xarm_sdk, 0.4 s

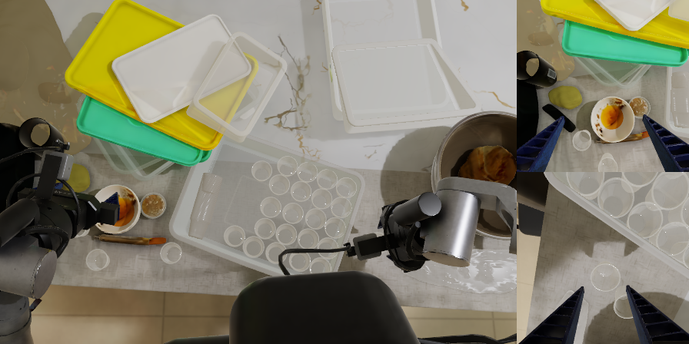R 217 -240 67, -3 17 -98, 98 17 0, 58. L 346 324 174, 55 -14 -82, -26 -97 -1, 103. Camera 140 23 1068, 23 -2 -97, -8 -100 0
right.set_servo_cartesian([217.1, -240.1, 67.4, -179.9, -10.2, 100.0])
right.set_gripper_position(473)
left.set_servo_cartesian([345.7, 323.6, 174.1, -179.2, -34.7, -15.3])
left.set_gripper_position(850)

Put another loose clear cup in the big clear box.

right.set_servo_cartesian([218.0, -235.8, 46.8, -180.1, -10.2, 100.0])
right.set_gripper_position(478)
